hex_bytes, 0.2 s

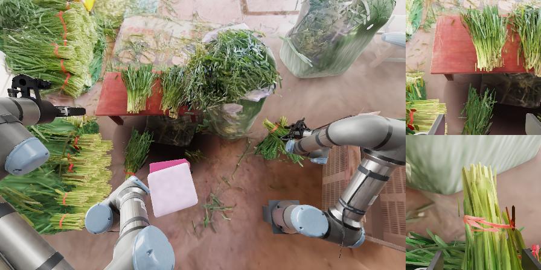R 547 1098 449, -52 75 41, 62 0 78, 88. L -481 558 312, 0 87 50, 100 0 -1, 88. Camera 1229, 0 93 36, 100 0 0

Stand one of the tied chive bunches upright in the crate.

7D680B86880B86D7F9000800800800800800800000
